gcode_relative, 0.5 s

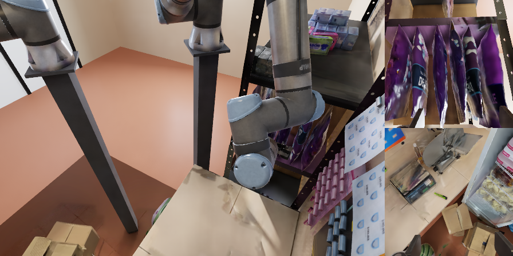R 370 -365 1089, 45 0 -89, 0 -100 -1, 88. L 473 373 543, -61 62 -49, -71 -71 0, 88. Camera 874 -6 1064, -70 20 -69, 27 96 0

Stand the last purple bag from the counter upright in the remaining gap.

T2 G91 G1 X0.2 Y-0.2 Z-0.4 A0.0 B0.0 C0.0 S87.4
